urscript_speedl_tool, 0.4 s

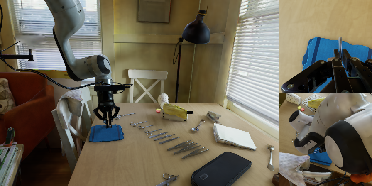R -134 372 747, 18 87 -46, -92 -2 -40, 8. Camera 432, 1 27 96, 100 -3 0

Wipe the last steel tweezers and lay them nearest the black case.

speedl(in_tool([0.019, -0.009, 0.027, -0.01, 0.01, 0.01]), a=5)
rq_move(255)
